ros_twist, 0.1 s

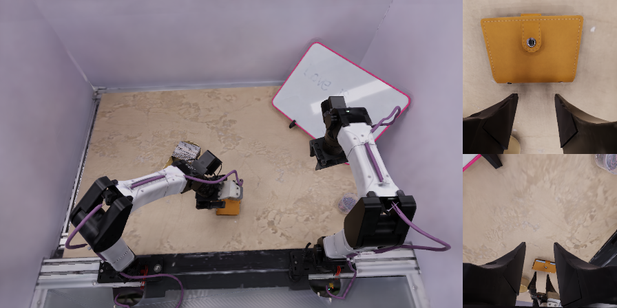R 285 -304 165, 8 -19 -98, -98 -18 -5, 42. L 220 45 24, -4 -40 -92, -100 10 0, 57. Camera -86 -27 938, 47 0 -88, -4 -100 -2

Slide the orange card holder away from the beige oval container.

right_twist: {linear: {x: -0.006, y: 0.002, z: 0.000}, angular: {x: 0.00, y: -0.02, z: 0.02}}
right_gripper: {position: 0.042}
left_twist: {linear: {x: 0.000, y: 0.000, z: 0.000}, angular: {x: 0.00, y: 0.00, z: 0.00}}
left_gripper: {position: 0.056}
